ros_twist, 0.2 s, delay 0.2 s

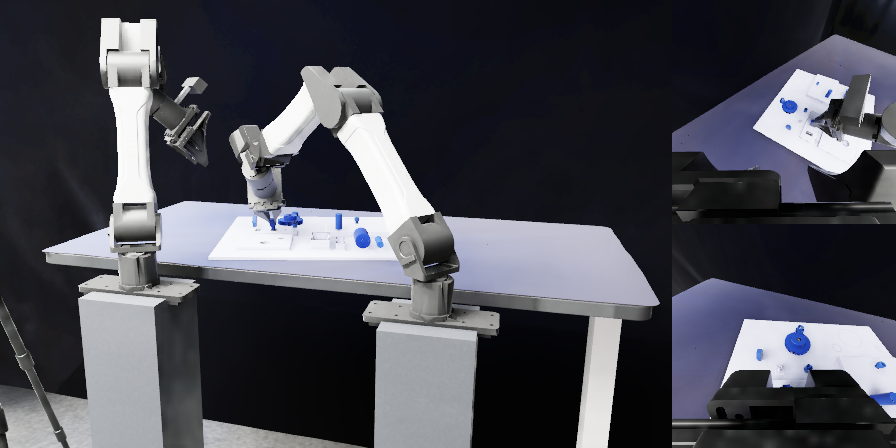R 405 162 41, 83 16 -53, 25 -96 10, 9. L 388 334 171, 53 -55 -65, -71 -70 2, 73. Camera -881 -338 343, 94 25 -22, 26 -97 0

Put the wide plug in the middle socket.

right_twist: {linear: {x: -0.004, y: 0.001, z: -0.001}, angular: {x: 0.09, y: -0.04, z: 0.00}}
right_gripper: {position: 0.000}
left_twist: {linear: {x: 0.000, y: 0.000, z: 0.000}, angular: {x: 0.00, y: 0.00, z: 0.00}}
left_gripper: {position: 0.074}
